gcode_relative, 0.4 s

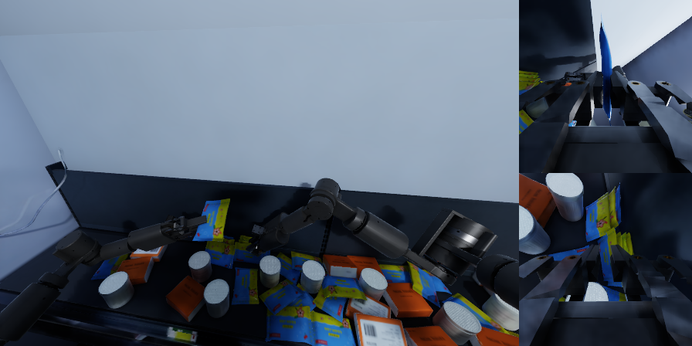R 570 22 133, 38 49 -78, 92 -29 26, 15. L 532 169 274, 16 -95 25, -45 15 88, 8. Base. Camera 107 -1 653, 90 -1 -44, 0 -100 1

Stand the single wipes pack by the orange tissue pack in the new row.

T1 G91 G1 X-0.9 Y-2.9 Z19.8 A8.8 B4.7 C-2.9 S20.4
T2 G91 G1 X0.0 Y0.0 Z0.0 A0.0 B0.0 C0.0 S2.3
